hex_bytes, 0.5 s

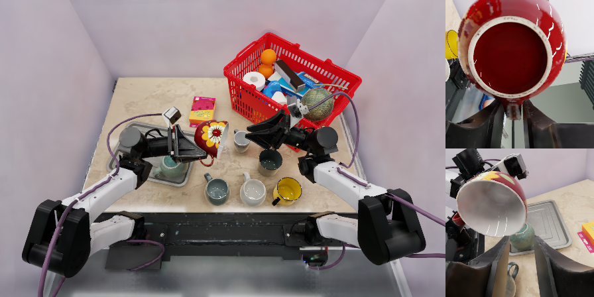R 87 563 367, -95 -19 26, 21 24 95, 30. L -57 574 299, 99 -6 11, -4 -98 -17, 20. Camera 855, 0 88 48, 100 0 0

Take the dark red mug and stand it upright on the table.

8177F880882080C810A607EA80182E7ED7ED7DEFFF
